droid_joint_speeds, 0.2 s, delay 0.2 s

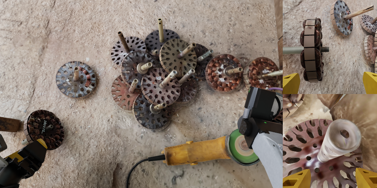R joints -7 92 48 -20 37 13, 320 -393 75, 26 -65 -71, -55 -71 44, 50. L joints 61 33 31 -63 47 13, 166 302 150, 78 -9 -62, 34 -77 55, 71. Camera 145 -5 788, 30 3 -95, 9 -100 0

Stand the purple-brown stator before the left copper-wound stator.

[0.06, -0.16, 0.13, -0.11, -0.03, 0.08, 0.46, 0.00, 0.02, 0.02, -0.01, -0.01, 0.02, 0.22]
